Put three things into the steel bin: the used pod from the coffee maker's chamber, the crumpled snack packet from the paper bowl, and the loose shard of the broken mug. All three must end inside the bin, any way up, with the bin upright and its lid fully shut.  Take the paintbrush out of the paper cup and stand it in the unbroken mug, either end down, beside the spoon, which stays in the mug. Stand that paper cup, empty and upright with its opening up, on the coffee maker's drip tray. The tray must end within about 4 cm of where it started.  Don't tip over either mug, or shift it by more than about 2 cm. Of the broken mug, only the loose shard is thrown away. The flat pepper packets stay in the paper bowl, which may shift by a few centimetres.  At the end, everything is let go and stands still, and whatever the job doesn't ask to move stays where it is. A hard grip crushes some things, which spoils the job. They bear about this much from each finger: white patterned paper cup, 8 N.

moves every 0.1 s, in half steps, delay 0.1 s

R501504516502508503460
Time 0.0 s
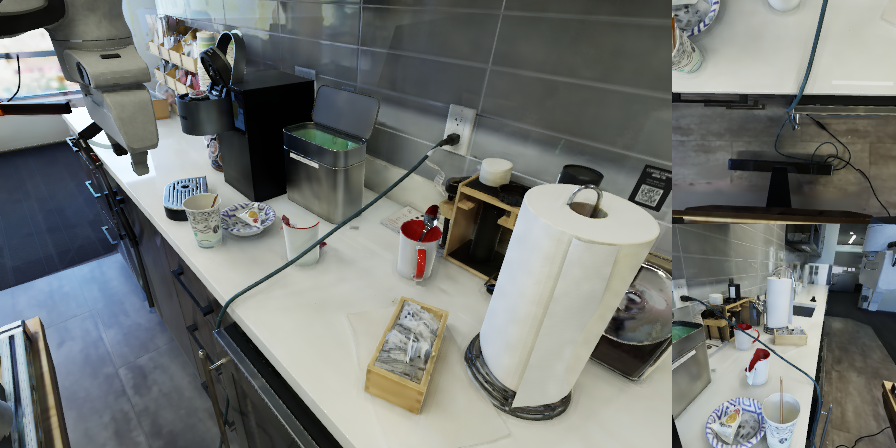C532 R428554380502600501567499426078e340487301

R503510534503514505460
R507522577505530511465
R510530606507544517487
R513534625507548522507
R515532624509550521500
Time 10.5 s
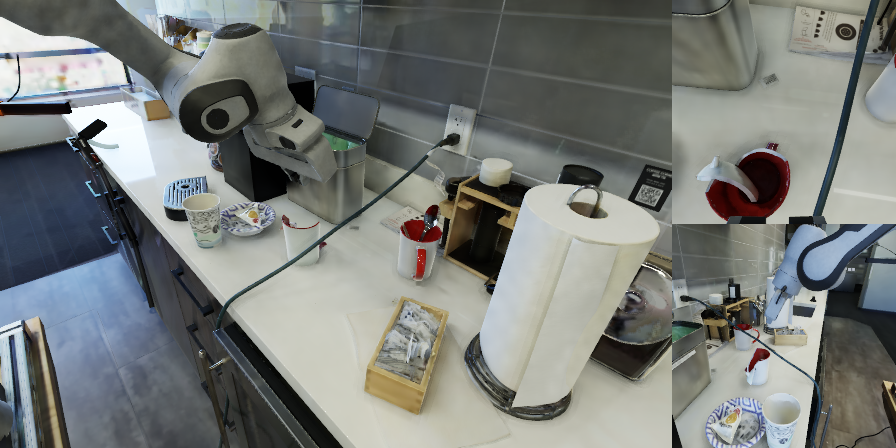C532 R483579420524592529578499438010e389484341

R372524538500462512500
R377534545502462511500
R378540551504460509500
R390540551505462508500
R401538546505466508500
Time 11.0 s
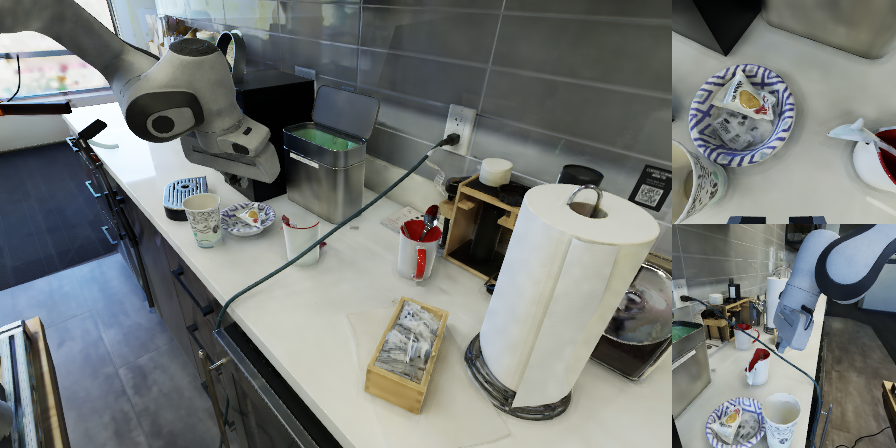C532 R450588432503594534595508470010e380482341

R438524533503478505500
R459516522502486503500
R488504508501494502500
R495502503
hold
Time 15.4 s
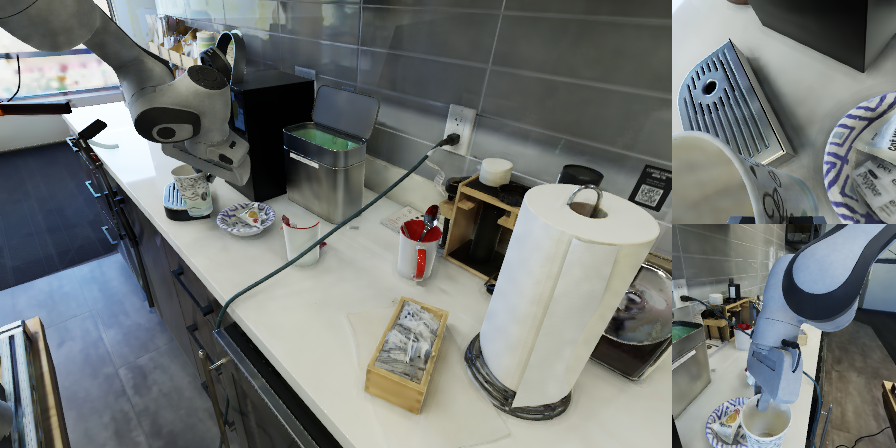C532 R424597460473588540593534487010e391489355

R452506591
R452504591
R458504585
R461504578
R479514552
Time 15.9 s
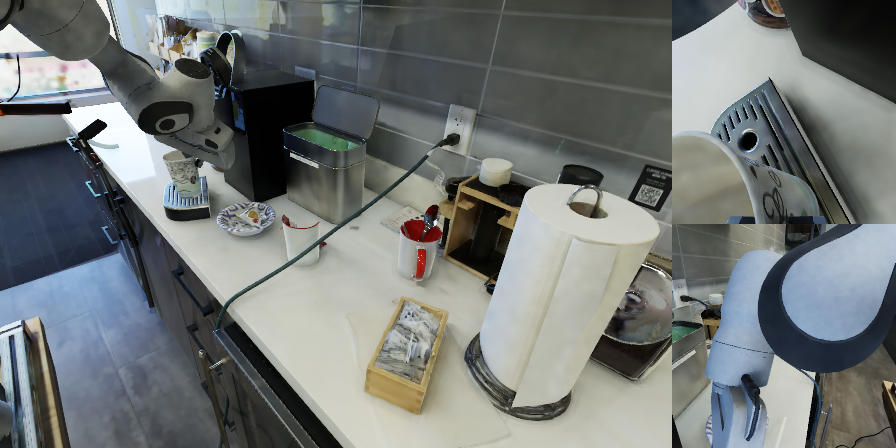C532 R410597483473588540593534487010e393496366

R491522530
R504528507
R505524504
R502514503
R502506503
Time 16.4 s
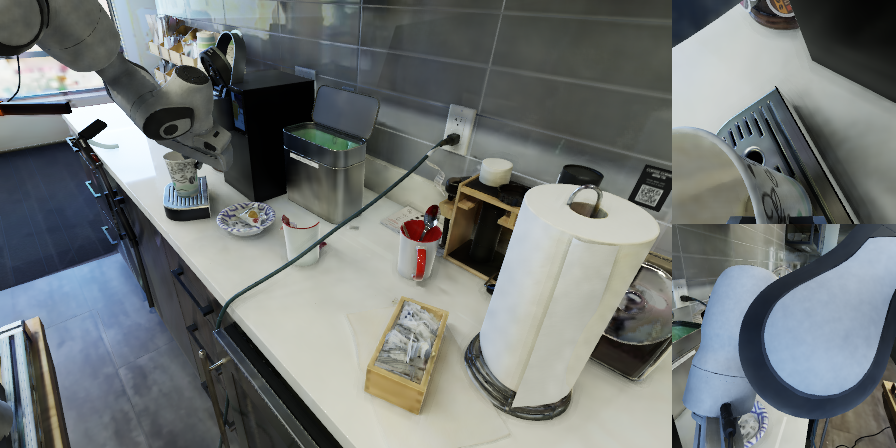C532 R407602488473588540593534486010e394500371

hold
hold
hold
hold
hold
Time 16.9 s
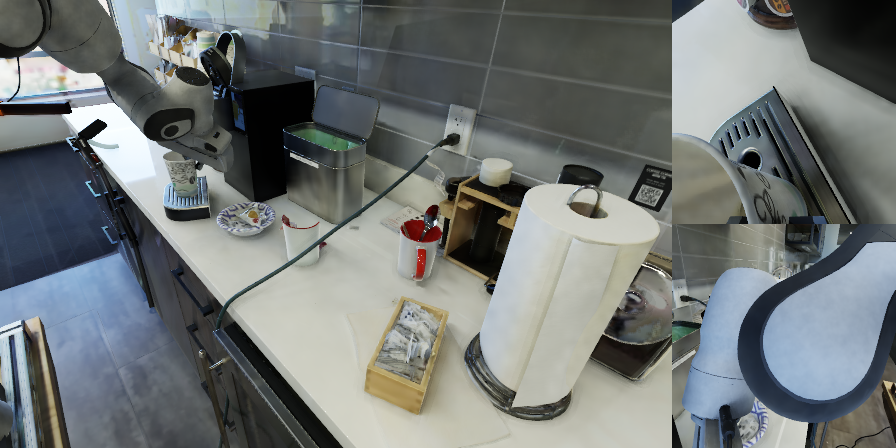C532 R407603489474588540593534486010e394501372

hold
hold
R502500499500500500540
R500500500500500500540
R500500500500500500525
hold
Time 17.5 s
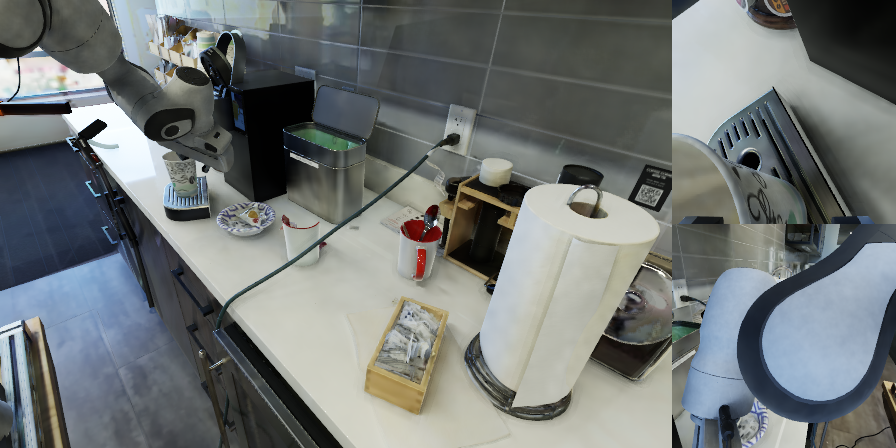C532 R408603489474588540593534486048e394501372

hold
hold
hold
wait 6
R504482492
R508466487
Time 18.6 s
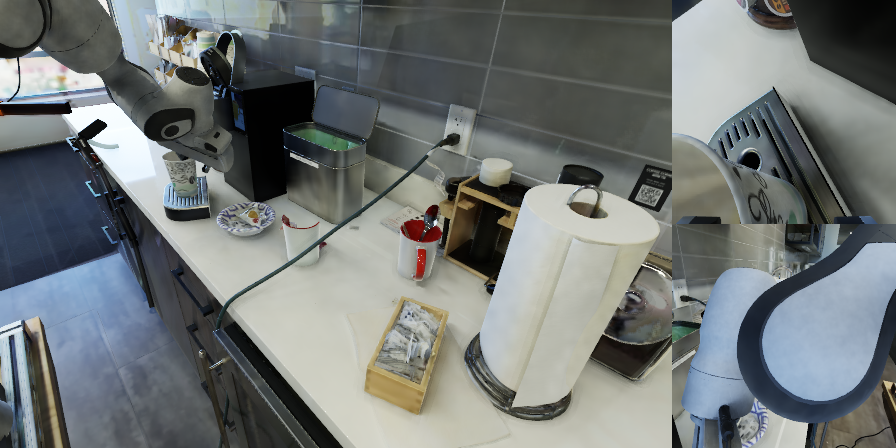C532 R408602489474588540593534486048e394500371

R517422472496504498500
R522394461495506496500
R532376462488516486500
R537380469483528478500
R536384481477536469500
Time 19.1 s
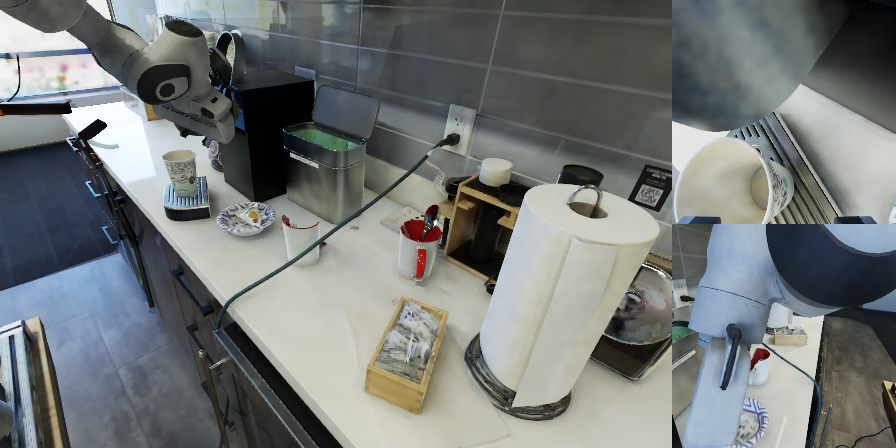C532 R415579482483591537593527476048e387491361

R532382486477536469500
R521396510480534477500
R508416533484530487500
R481446580492526498500
R469456606496524505500
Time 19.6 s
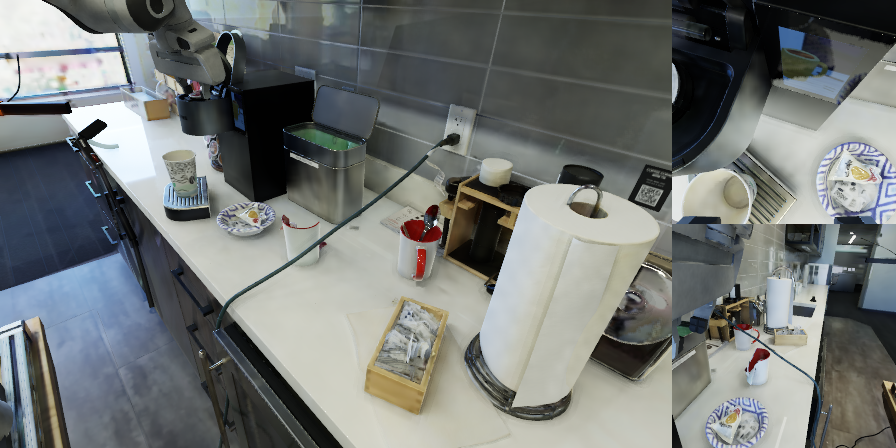C532 R419552485511597522584503446048e380489360

R461478612499514506500
R463492601498508504500
R473500568
R482500543
R493496514
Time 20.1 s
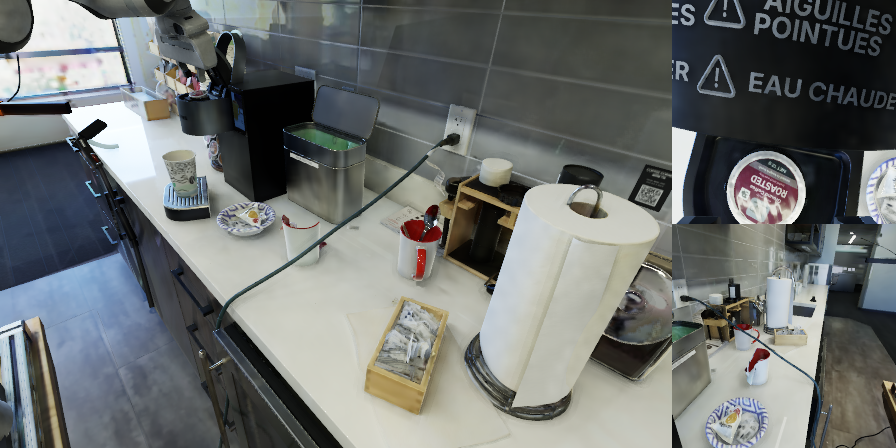C532 R411549508510597520578505437048e383503379

R495496503
hold
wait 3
R499514503
R500528507
R501536509
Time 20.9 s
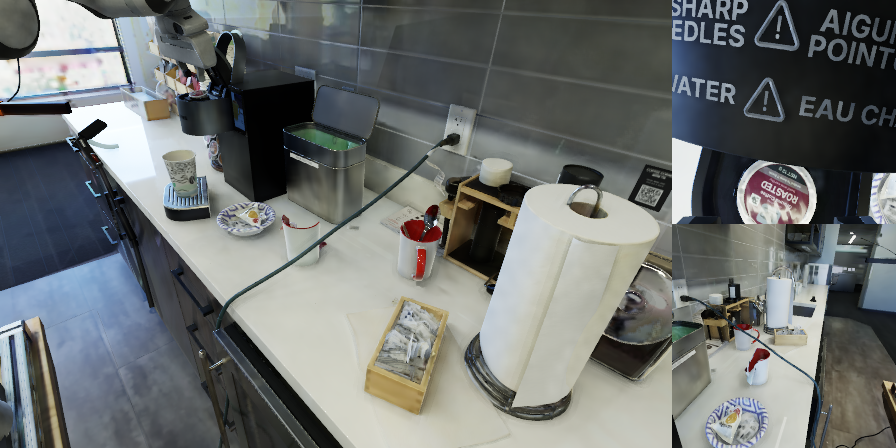C532 R410550509510598520578505437048e383505381

R501532509
R502524506
R502524506
R501520504
R501514504
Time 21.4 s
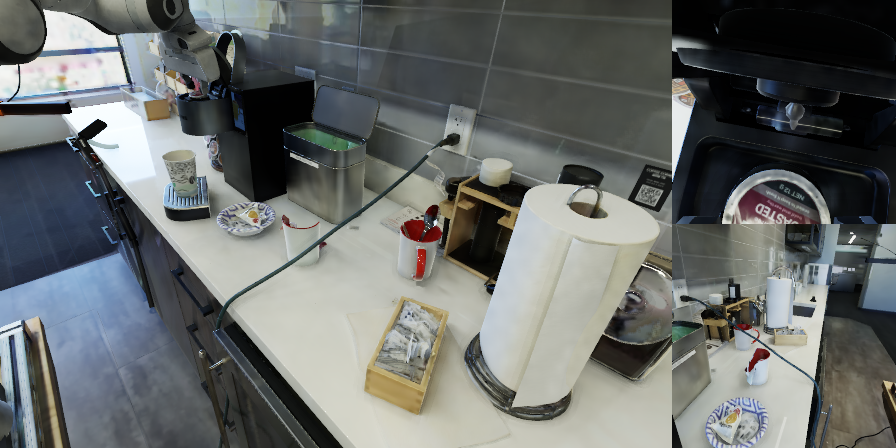C532 R411558511509598520578505437048e384506382

R499506503
R499508503
R501512504
R502512503
R502508503
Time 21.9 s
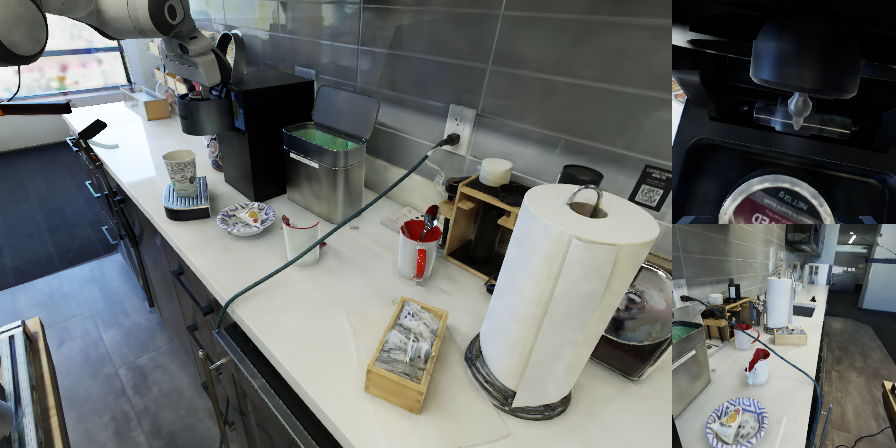C532 R411560511509598520578505437048e384507383

R500500500
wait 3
R500494500
R499486498
R499478498
R498474497
R496452493
R495430489
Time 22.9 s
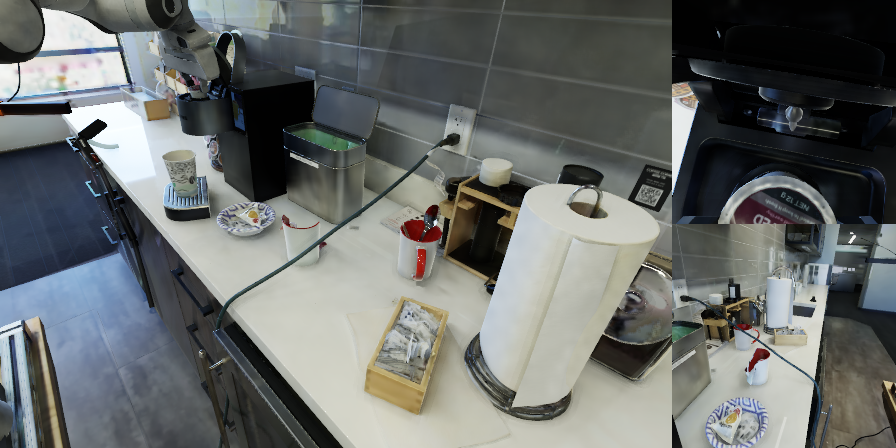C532 R411555510510597520578505437048e384506382

R495434489
R496456493
R497490499
hold
hold
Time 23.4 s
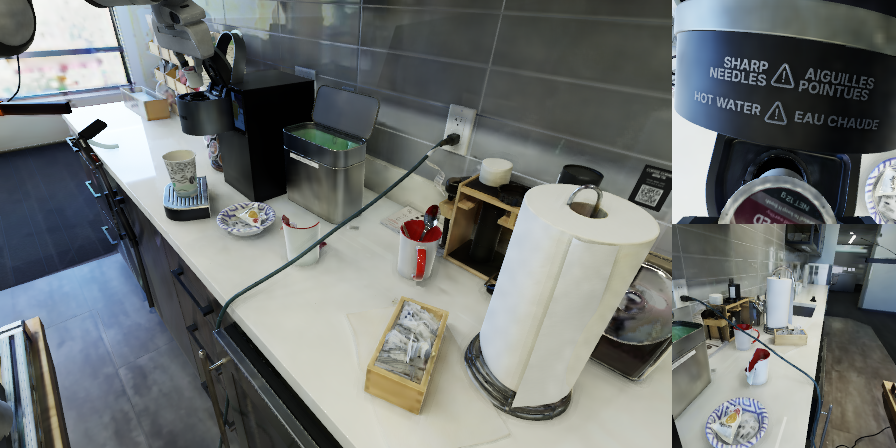C532 R410544508510597520578505437048e383503380

hold
R502490484
R505480468
R528484436502500496500
R544496418504502492500
R567514401508504487500
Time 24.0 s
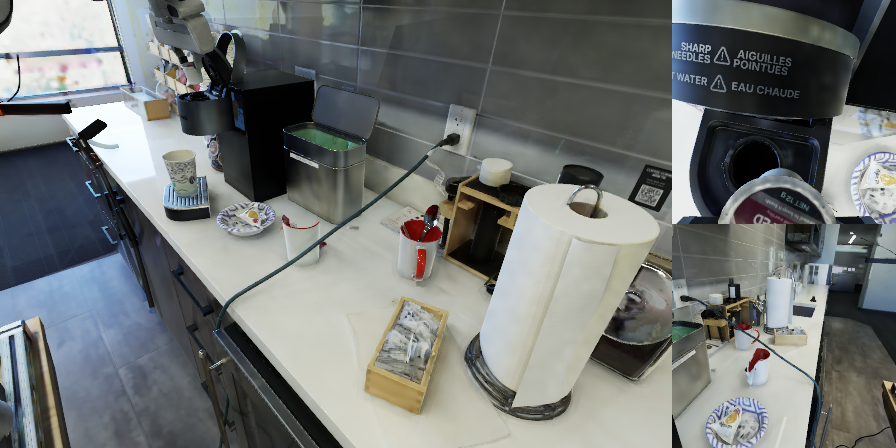C532 R414540500512597520578504437048e382497373

R575518396511504483500
R588520401512504482500
R597522410513506484500
R611520429515508486500
R615520439515508486500
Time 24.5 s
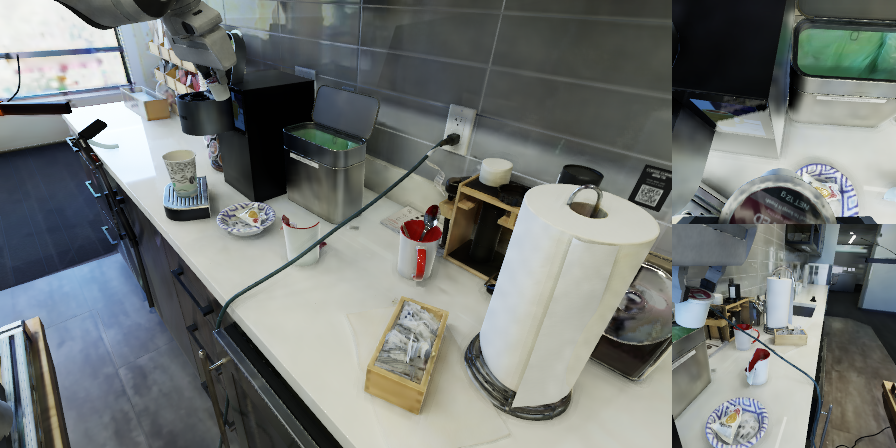C532 R437545476526592529574500433048e380485353

R621522469513506487500
R623528491511506488500
R622534533509504492500
R616536560507502493500
R599532574504500495500
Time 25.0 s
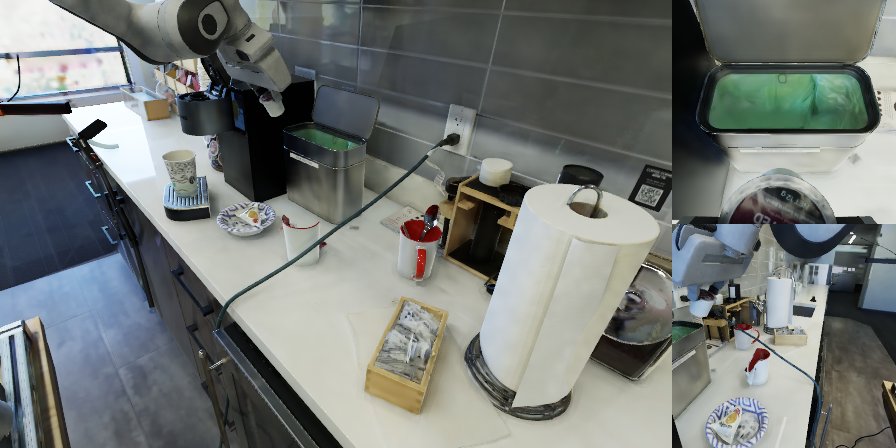C532 R469552472537586536570500429048e388489356

R588528569502500496500
R560516544
R539508530
R512500511
R503498505
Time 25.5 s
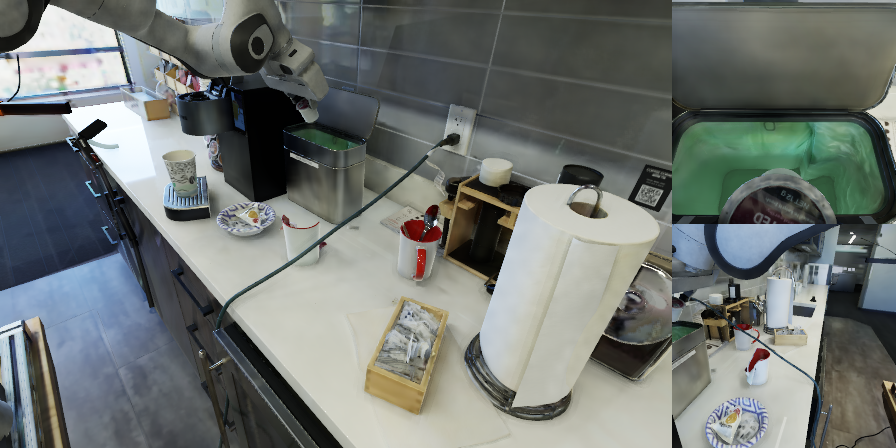C532 R485558484539584537570499428048e400502369

hold
hold
R513510508
R528520517
R549544530499498503500
R559558535
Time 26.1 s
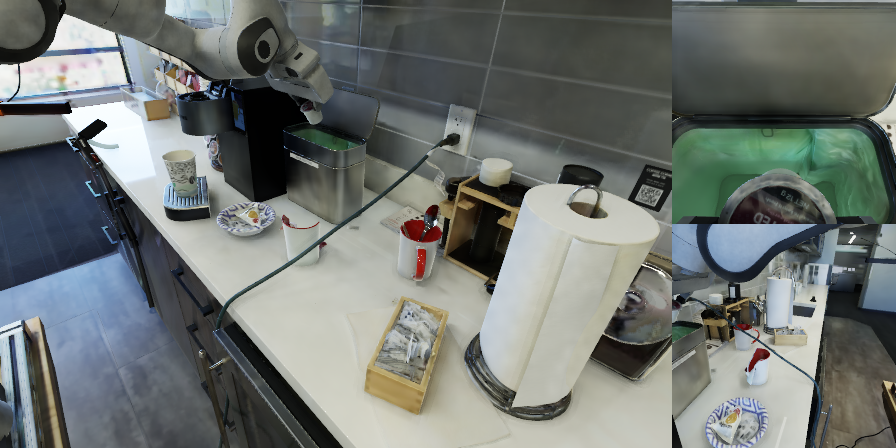C532 R489561487539584537570499429048e403506372

R544564526496498505500
R525560517496498505500
R509556511494500506500
R510558508496500505500
R511554505
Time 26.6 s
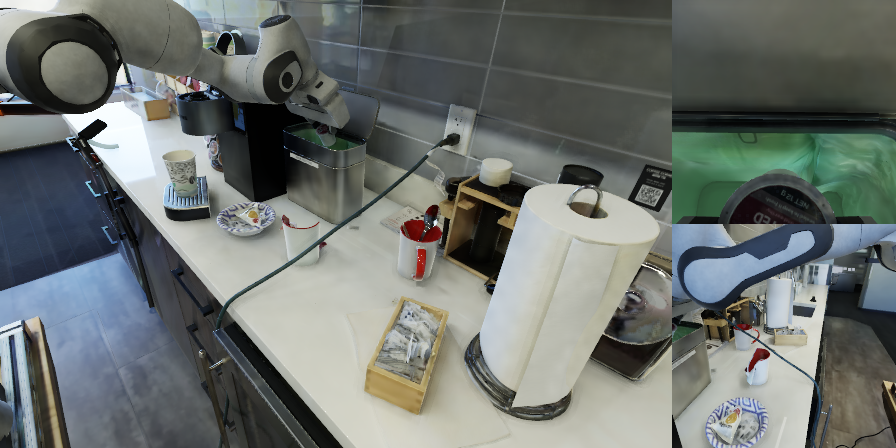C532 R497578491535587534571500429048e410520379

R511538505498500501500
R505514504498500501515
R501500502498500501515
R500496500500500500508
hold
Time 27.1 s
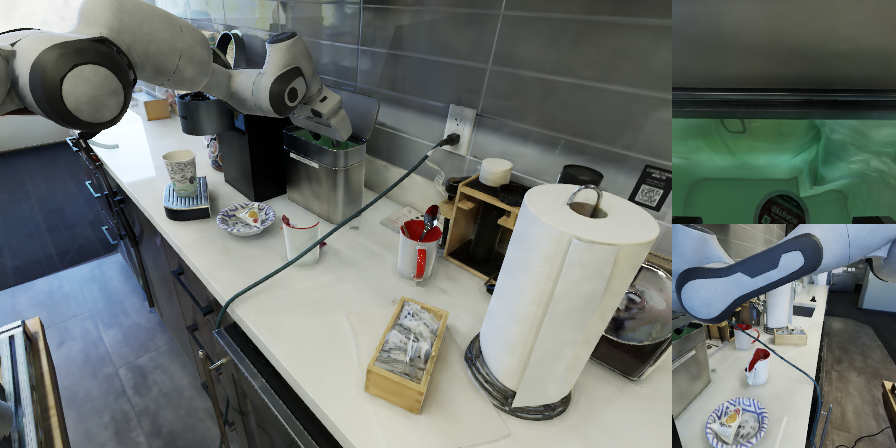C532 R498584492533588533571500429063e412525381

hold
hold
hold
hold
hold
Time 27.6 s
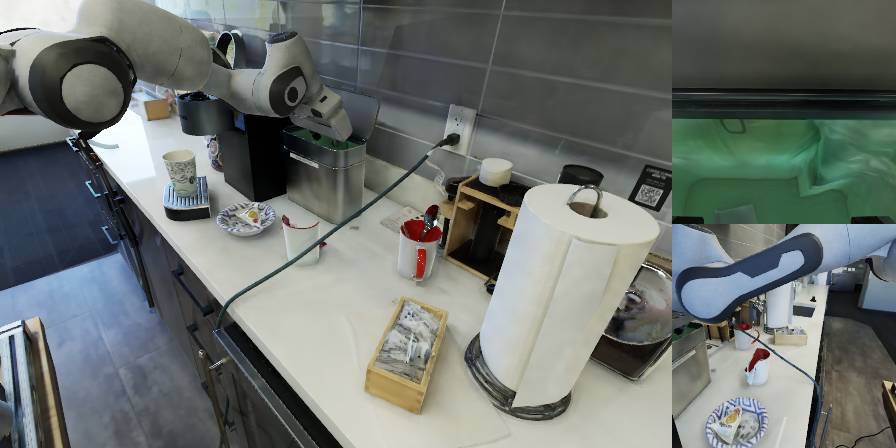C532 R498584492533588533571500429062e412525381

hold
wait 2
R492484496502496499500
R486466490502492499500
R471442474499484498485
R461430463495478496485
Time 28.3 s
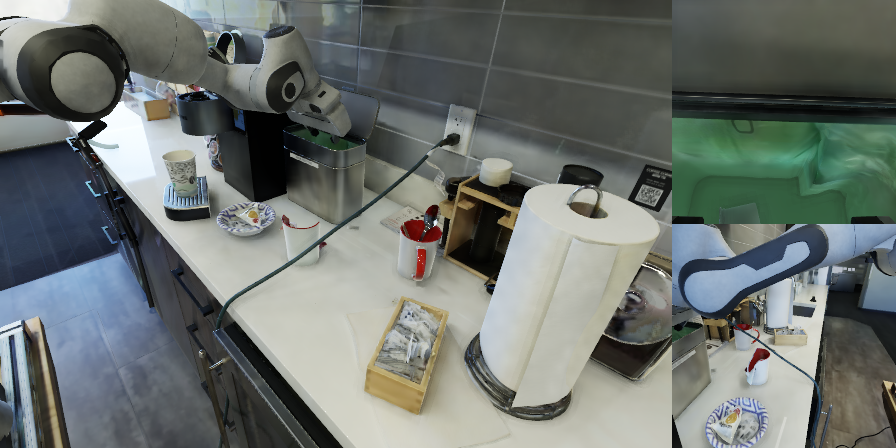C532 R496579491533588535574499433056e411520379

R452456448482468495500
R449488440470460494507
R449514433461456495500
R449510433458452491500
R451512432456452495500
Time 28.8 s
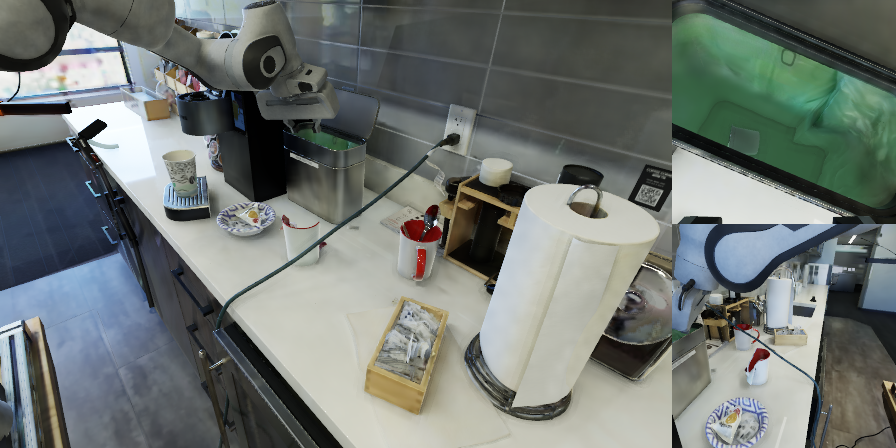C532 R484573476527593523592482465046e405505369

R454520437455452496500
R464536442452454500500
R472542447453456502500
R475548452450456504500
R481552457450456504500
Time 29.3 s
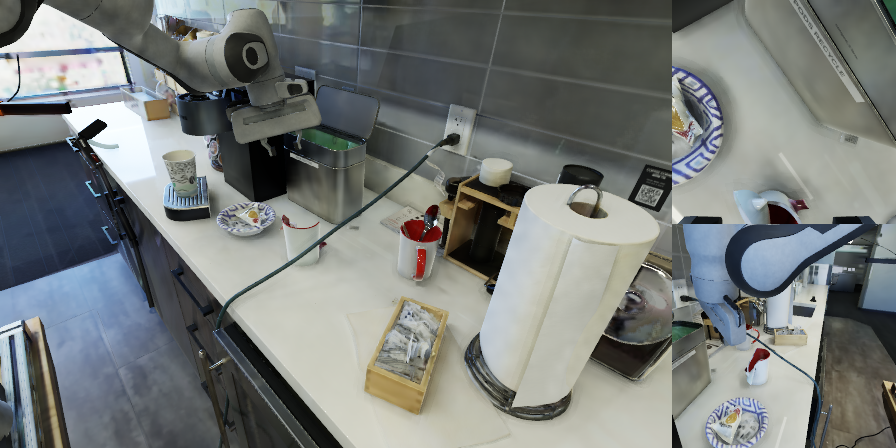C532 R474581460523597493596478518046e401500366

R486558461451458506500
R489558462453460505500
R504566469459468507500
R516578480467474508500
R523564492478482507500
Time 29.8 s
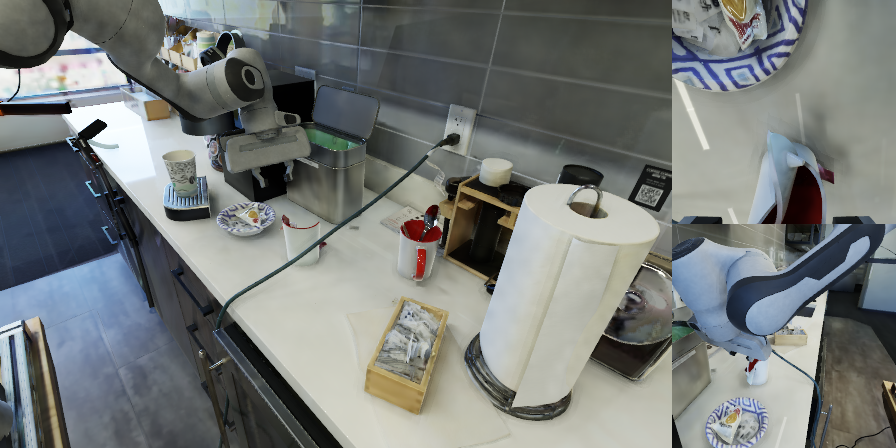C532 R471598449525589463583500556046e402505372

R519540497488490503500
R506504501494496502500
R503496501
hold
R504502502
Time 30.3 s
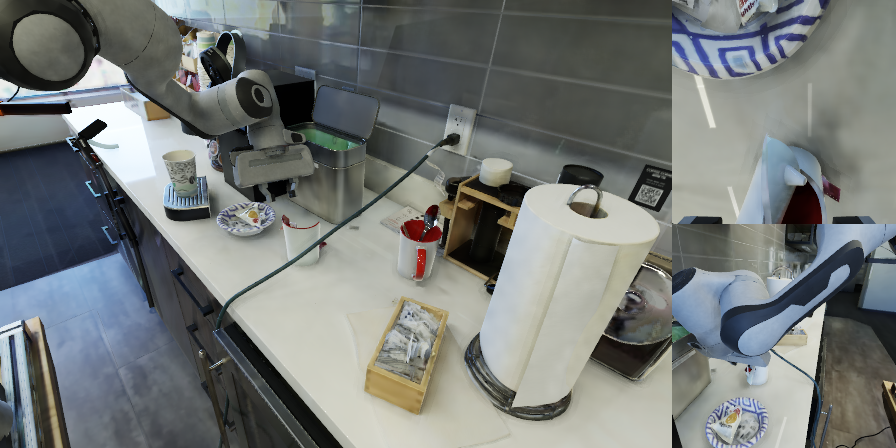C532 R473605448525587457579508561046e405511376

R504500502
R502500503
hold
hold
hold
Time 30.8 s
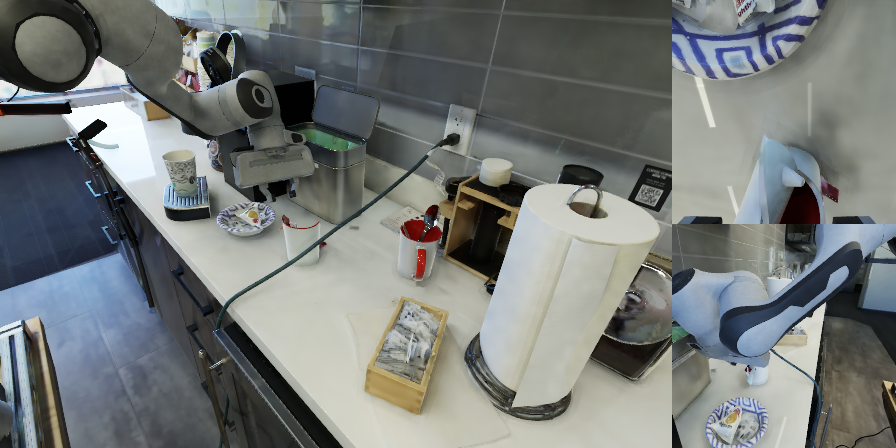C532 R473605448525587456579508561046e406512376

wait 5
R504516492
R508532487
R513550480502498499500
R515552478
R510542479
R509534485500498500500
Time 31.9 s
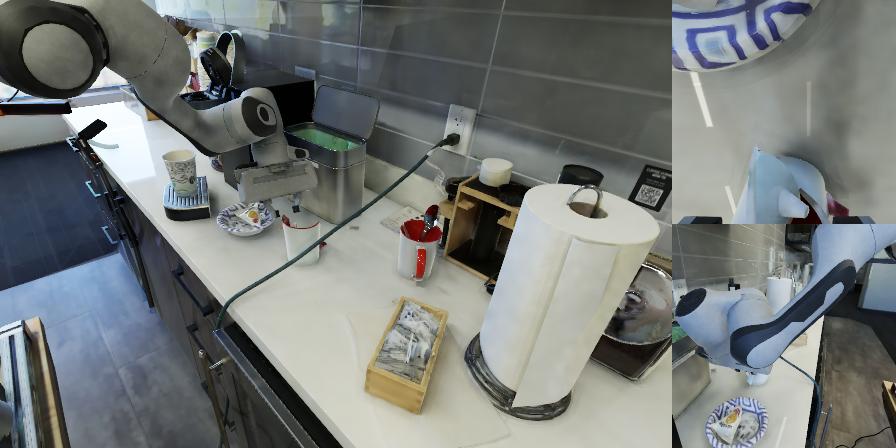C532 R476615444526586457579508561046e408514376

R508526487
R507524488
R504512492
R501504497
R498498501502500499495
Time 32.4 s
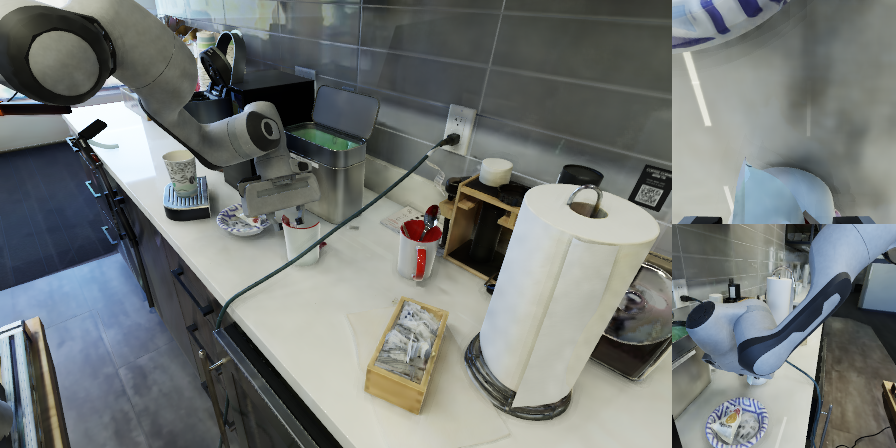C532 R478620441526586457578508562046e409516376

R500498500500500500495
R499498498500500500495
R499498498500500500495
R500500500501500502495
R500500500501500502495
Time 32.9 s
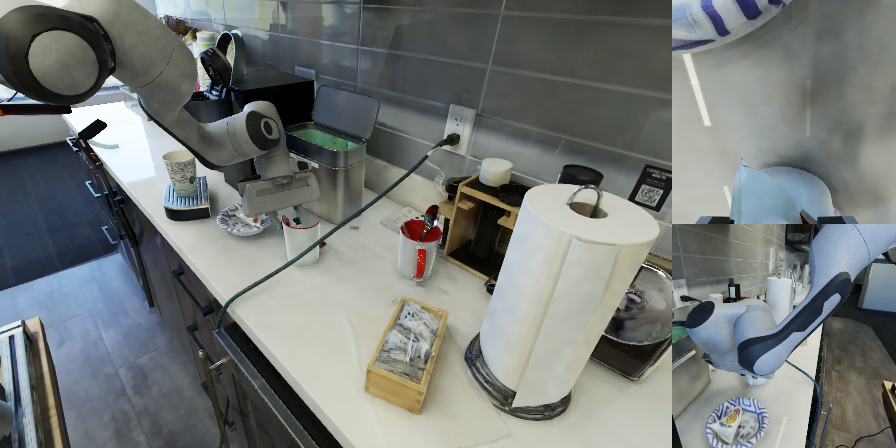C532 R477620442526586457578507562033e409515376

R500500500500500500495
R500500500500500500495
R500500500500500500509
hold
hold
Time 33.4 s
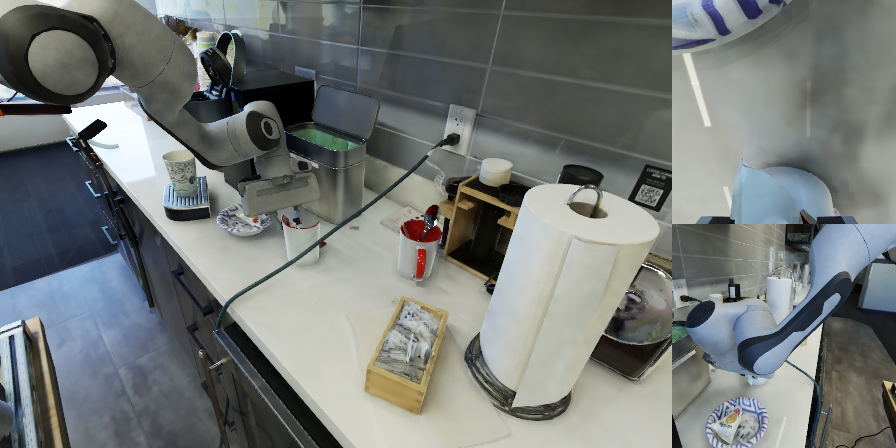C532 R477620442526586457578508562033e409515376

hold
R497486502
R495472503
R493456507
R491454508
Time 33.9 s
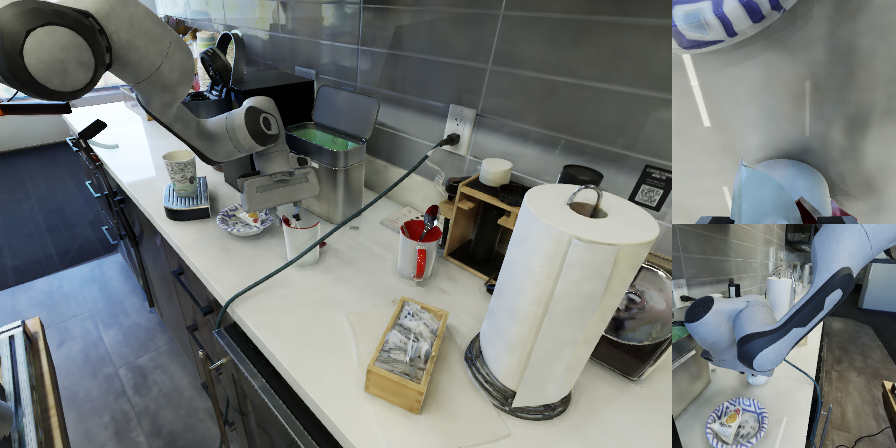C532 R477616442526586457578507562033e408513375

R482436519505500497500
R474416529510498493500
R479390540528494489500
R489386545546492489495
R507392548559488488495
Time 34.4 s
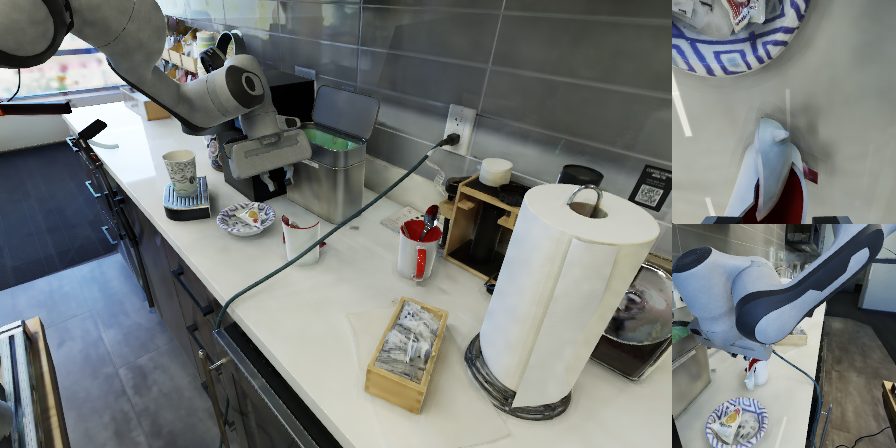C532 R473594451533590471576493564029e402504371

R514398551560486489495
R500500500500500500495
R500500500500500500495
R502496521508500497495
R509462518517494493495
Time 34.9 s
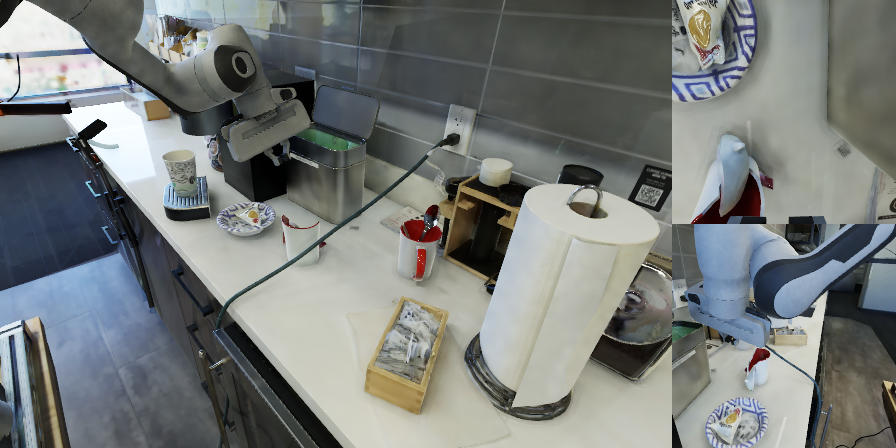C532 R474582458539592497572472563012e398497363

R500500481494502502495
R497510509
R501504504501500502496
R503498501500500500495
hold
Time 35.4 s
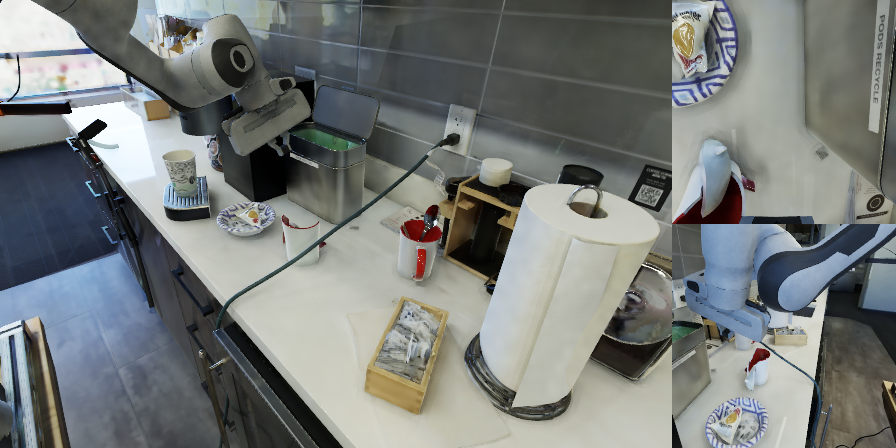C532 R475579458540592499571470563000e397495361

hold
hold
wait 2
R497522492494498499540
R492542484486494497540
R484588468474488493534
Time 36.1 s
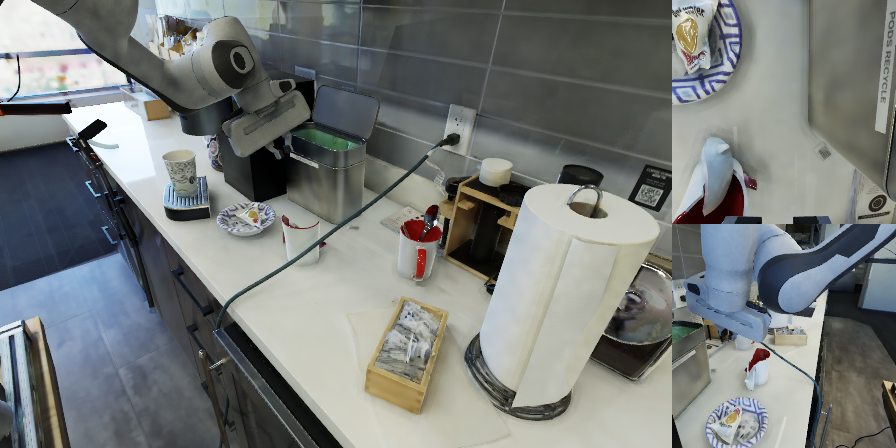C532 R474582457540592497570472565024e398496362

R478614459466484491512
R476624456465484490500
R481612460467486490500
R489570472477490494500
R493544483486494497500
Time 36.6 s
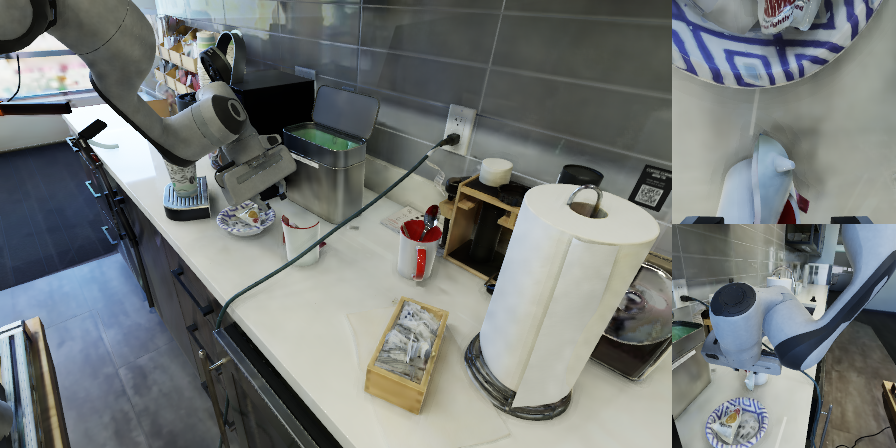C532 R469610446547585476559490580045e400502369

R500512493
R499502496
hold
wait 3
R510514501503500498500
R521530498505498497500
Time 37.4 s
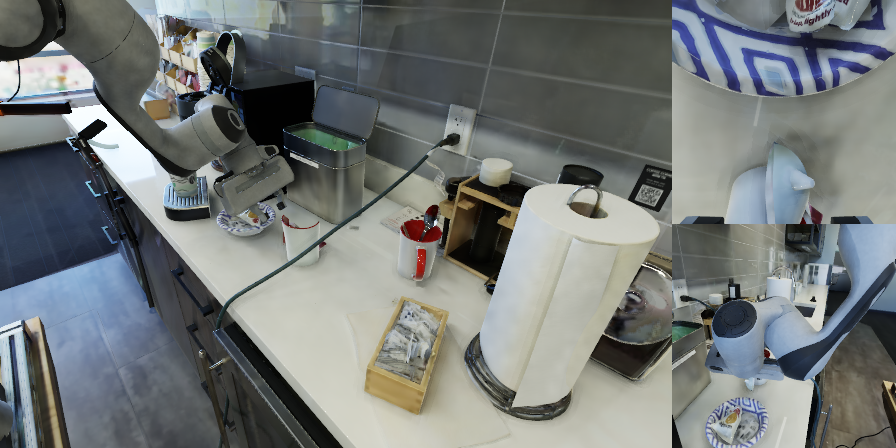C532 R468613445549583474557492582045e400504371

R527544497
R527544497503498501500
R525534498
R523530495
R518528495
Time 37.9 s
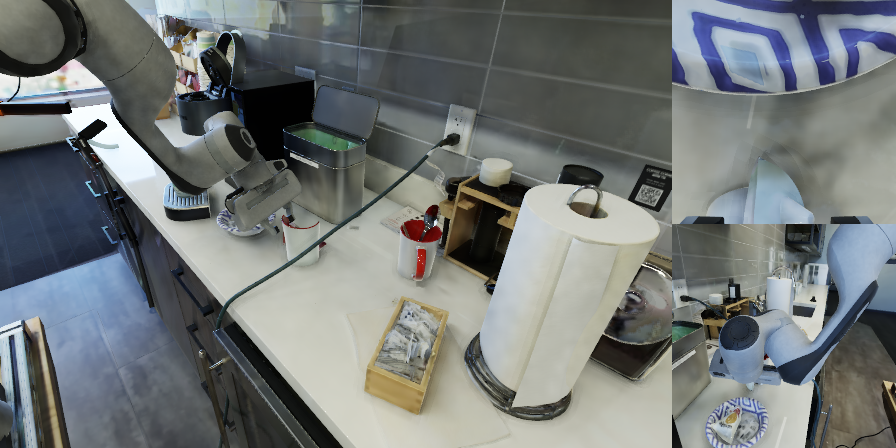C532 R474623443550584477556490582045e404508374

R515526497
R509514499
R504504499
R501498502502500499495
R501500502502500499495
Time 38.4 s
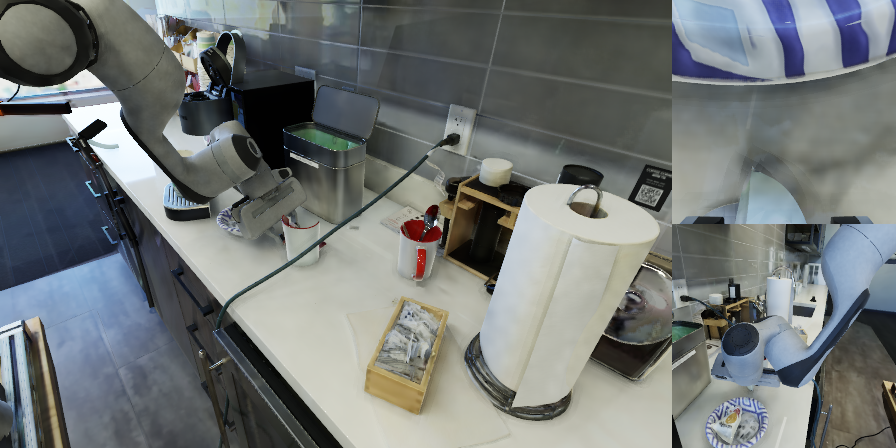C532 R477627443550583477556489582044e406511375

R500502500500500500495
R500502500500500500495
R500500500500500500495
R500500500500500500495
R500500500500500500495
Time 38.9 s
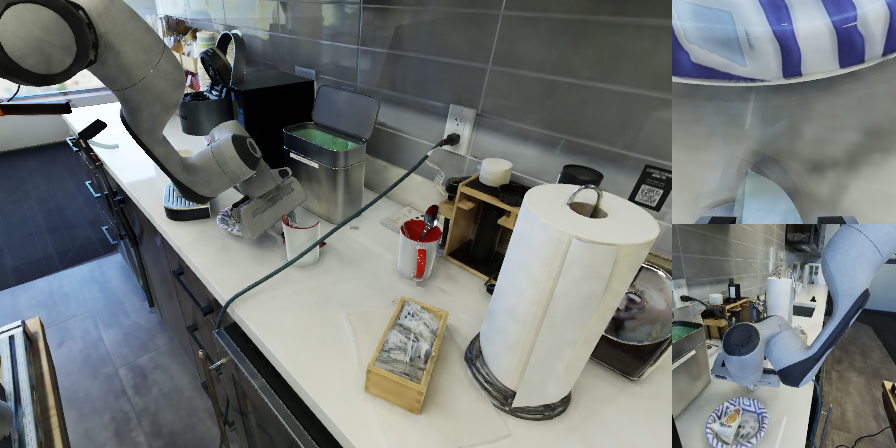C532 R477627443550583477556489582034e406511375

R500500500500500500495
R500500500500500500509
hold
hold
hold
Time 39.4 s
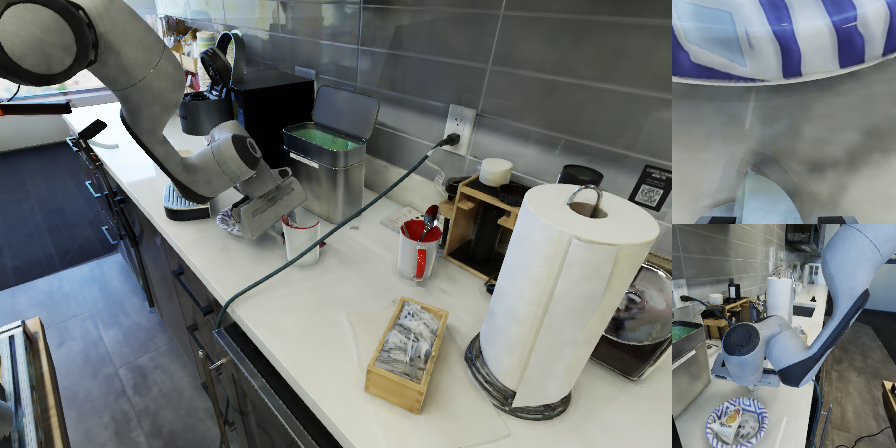C532 R477627443550583477556489582034e406510375

R499488503
R497476507
R494462509
R492458510
R487446513
R485432517
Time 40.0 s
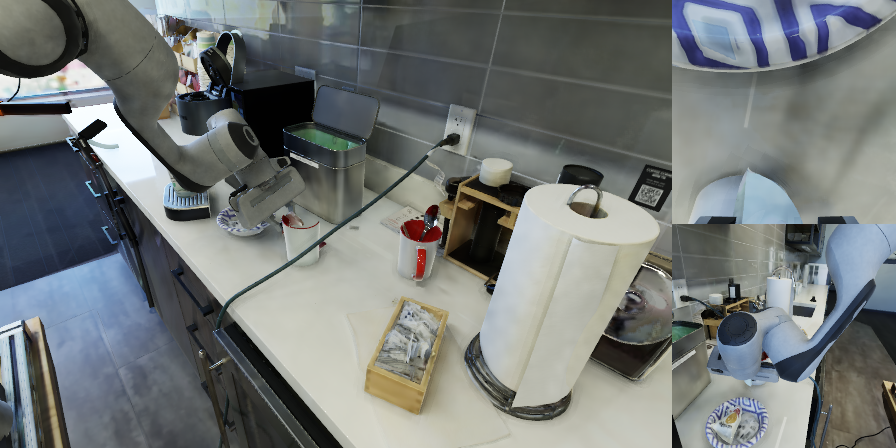C532 R476619445551583477556489582034e404507373

R483412525506502501500
R485402532511504502500
R495392532528508506500
R500384533542510509500
R512384540549508509500
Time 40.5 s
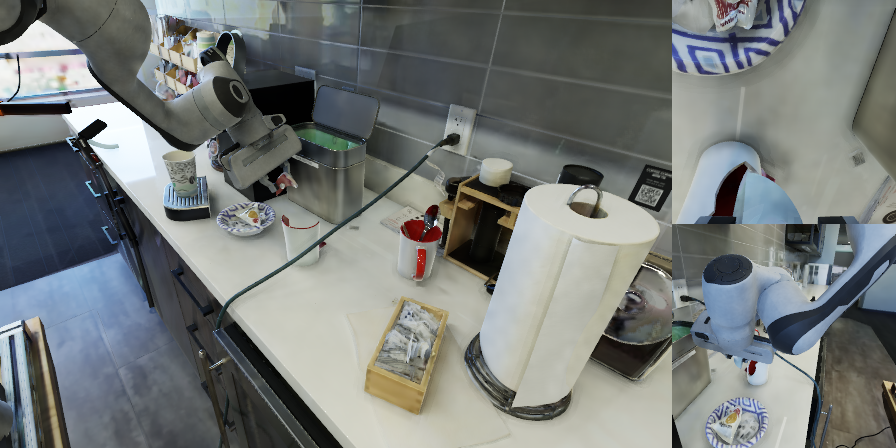C532 R473594453548587488560477577034e399499367

R512392547546508508500
R524412573540504507500
R537424588538500506500
R552448605532496505500
R558464610527492504500
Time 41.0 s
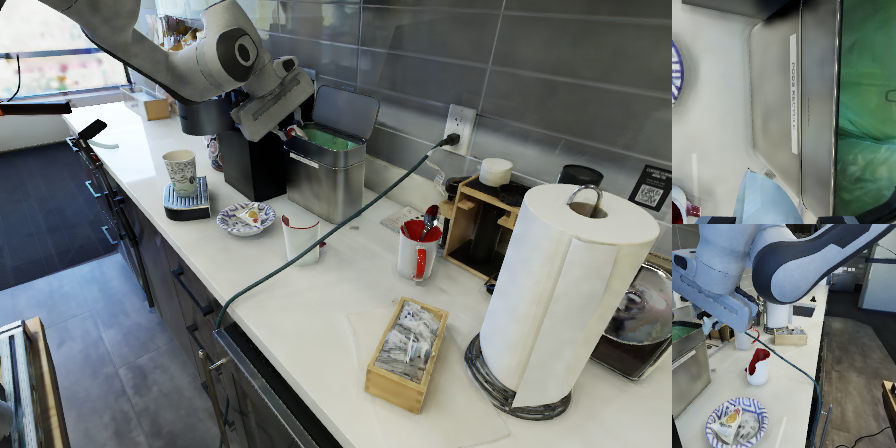C532 R480569471544587521565453560034e399497362

R552486602519492504500
R545498587515494505500
R534524559506496506500
R527538545500498507500
R518552531496500508500
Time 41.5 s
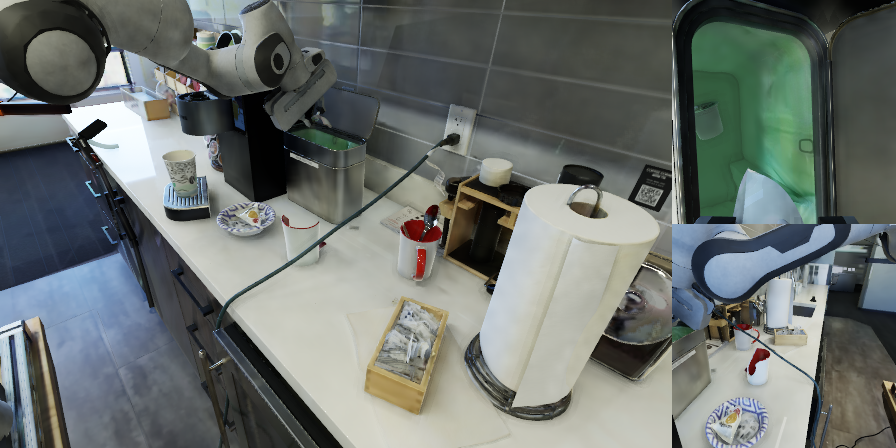C532 R492570491539585535564448557034e411514374

R516552528494500509500
R511542521494498506500
R508528516496498505500
R503510508
R498500504
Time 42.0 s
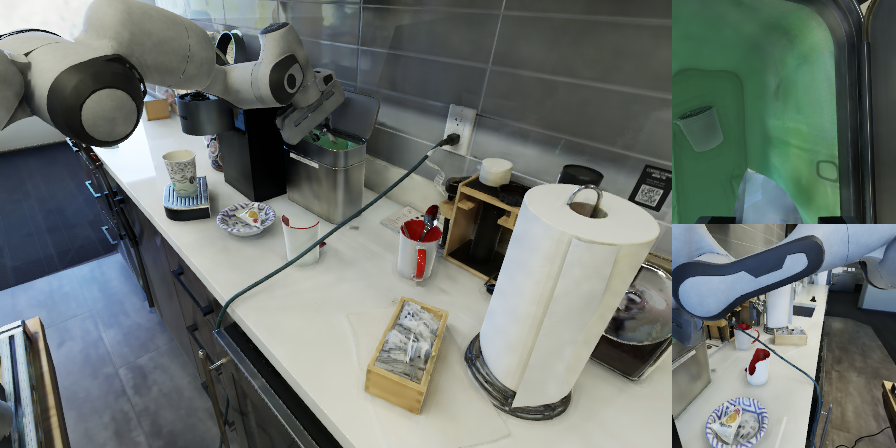C532 R495581496534589531566454559034e414528381

R498496504
hold
hold
hold
hold
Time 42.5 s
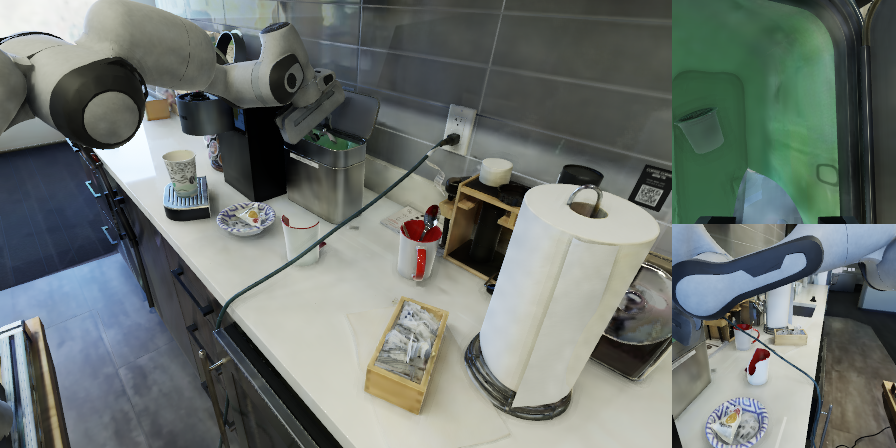C532 R495581497534589531566454559034e414529381

R500500500500500500514
R500500500500500500509
hold
hold
hold
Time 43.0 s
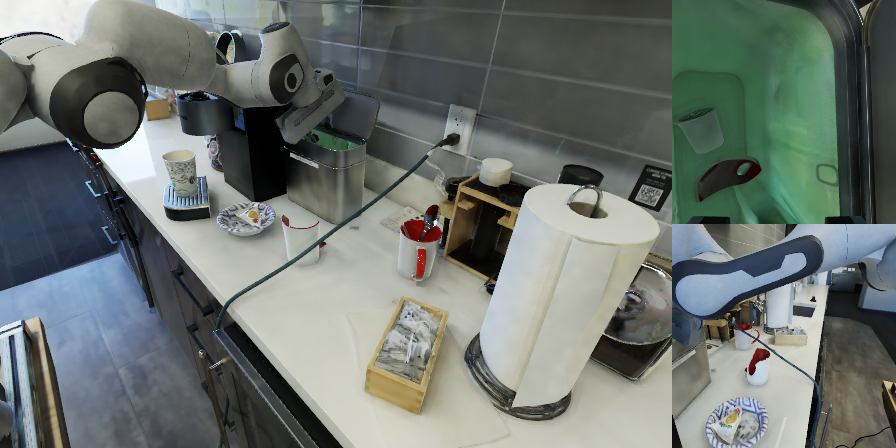C532 R495581497534589531566454559040e414529381

hold
hold
hold
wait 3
R498482497502500499500
R497466492504502495500
